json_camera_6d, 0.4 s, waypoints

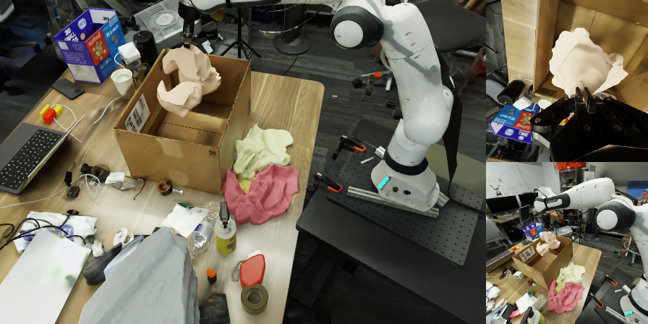R -190 -400 1271, -20 56 80, 1 82 -57, 10. Camera 1141, 0 -62 -78
{"arm": {"position": [-0.190, -0.400, 1.271], "rotation": [0.980, 0.108, 0.168, 0.007, 0.821, -0.571], "gripper": 0.010}}

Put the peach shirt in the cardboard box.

{"arm": {"position": [-0.199, -0.322, 1.369], "rotation": [0.979, 0.098, 0.181, 0.026, 0.815, -0.578], "gripper": 0.000}}
